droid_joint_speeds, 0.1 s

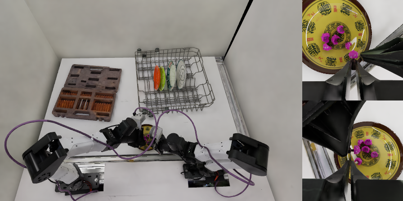R joints 61 66 5 37 0 0, 146 -49 58, 45 80 -40, 87 -49 0, 2. L joints -58 86 39 0 7 -36, 153 -17 63, 26 -64 -72, -50 -73 46, 11. Camera -166 -9 984, 52 -7 -85, -10 -99 2

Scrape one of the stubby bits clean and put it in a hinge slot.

[0.00, 0.28, 0.05, 0.19, -0.02, -0.01, 1.00, 0.00, 0.00, 0.00, 0.00, 0.00, 0.00, 1.00]
